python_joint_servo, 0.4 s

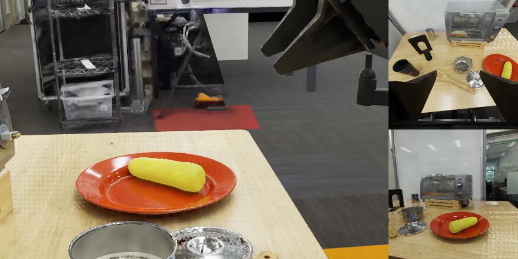R joints -1 74 86 -53 1 1, 356 -6 279, 75 -2 -66, -3 -100 0, 86. Camera 448 501 360, -3 -96 -29, -100 3 0
arm.servo_j([-0.011, 1.293, 1.504, -0.926, 0.012, 0.011])
arm.gripper.move(0.086)

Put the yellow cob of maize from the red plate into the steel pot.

arm.servo_j([-0.100, 1.401, 1.517, -0.833, 0.008, 0.005])
